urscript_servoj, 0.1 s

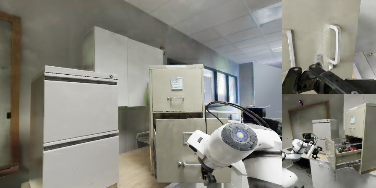R joints 3 -55 1 -168 -63 141 -5, 404 -62 244, 64 -52 -57, -45 36 -82, 89. Camera 52 501 525, 80 -60 4, -60 -80 -1
servoj([0.0549, -0.9521, 0.0205, -2.9261, -1.1020, 2.4581, -0.0917])
rq_move(0)

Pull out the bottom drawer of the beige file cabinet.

halt
